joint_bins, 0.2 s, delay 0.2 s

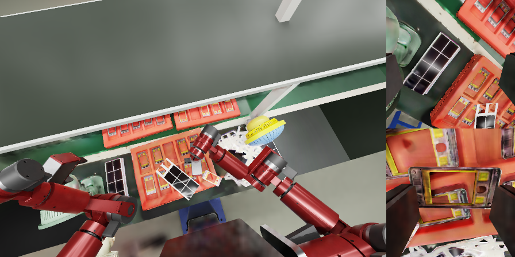R joints 158 -115 -121 -44 22 111 -38, 348 -40 107, 0 0 -100, 98 -18 0, 55. L joints -138 -113 88 -113 36 142 -23, 419 430 299, 27 1 -96, 64 -75 17, 78. Camera 275 -8 904, 30 -8 -95, -25 -97 0

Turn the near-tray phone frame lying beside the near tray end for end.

125 129 127 127 128 126 128 69 128 128 128 128 128 128 128 254
